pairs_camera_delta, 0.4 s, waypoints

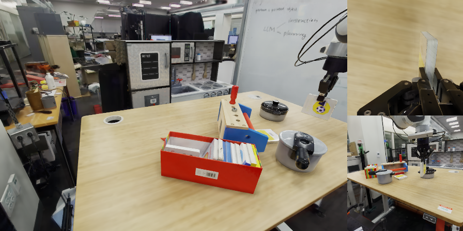R 629 -74 711, -2 89 45, -82 24 -53, 13. Camera 392, 2 -89 -45

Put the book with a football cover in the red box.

position x=-38 y=-25 z=-29 rotation rx=+0.7 ry=-2.7 rz=-1.9 grip=-13
